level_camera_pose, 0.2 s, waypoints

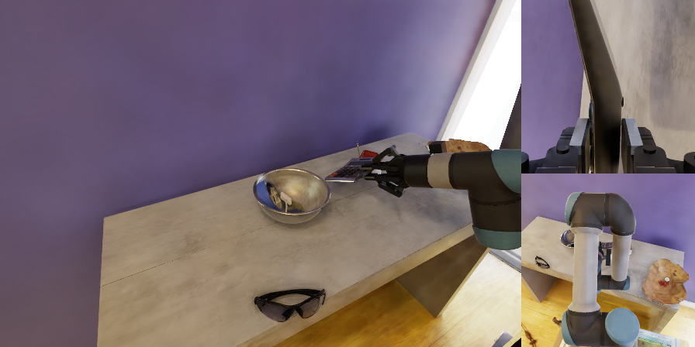R 284 379 563, -57 46 68, 29 89 -35, 16. Camera 477, -1 56 83, 100 1 0
R571595391443546568529589465016

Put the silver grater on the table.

R569598392443546568529589465000
